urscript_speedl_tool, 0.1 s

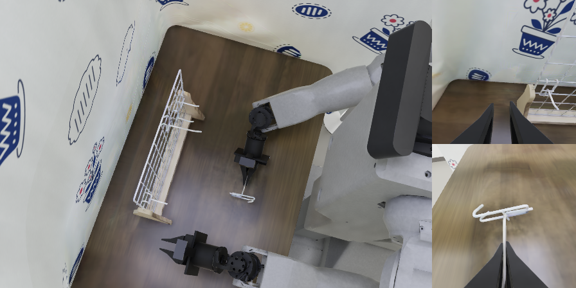R 88 1383 242, -20 50 -84, -95 11 29, 4. L -128 1152 42, -90 37 24, 25 -2 97, 19. Camera 1431, 0 97 25, 100 0 0

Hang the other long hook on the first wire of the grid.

speedl(in_tool([0.089, 0.019, -0.144, -0.24, 0.94, 0.51]), a=5) # right
rq_move(255) # right
speedl(in_tool([0.000, 0.000, 0.000, 0.00, 0.00, 0.00]), a=5) # left
rq_move(200) # left
